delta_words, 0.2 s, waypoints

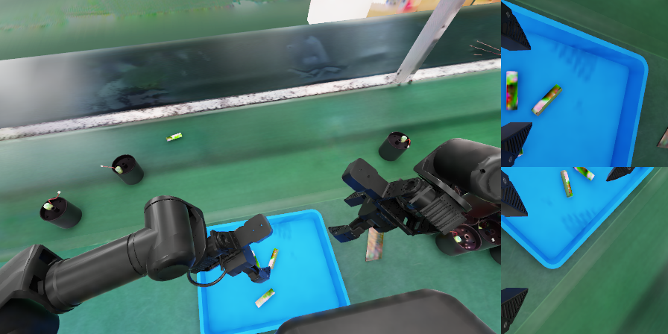R 231 633 218, -28 94 20, 58 0 81, 87. L 23 727 146, 38 90 19, 42 1 -91, 87. Camera 784, 0 87 50, 100 0 0

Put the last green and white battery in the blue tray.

R right 0 open 1 L right 3 up 5 away 49 tipaway 3 ccw 5 tipright 2 open 1
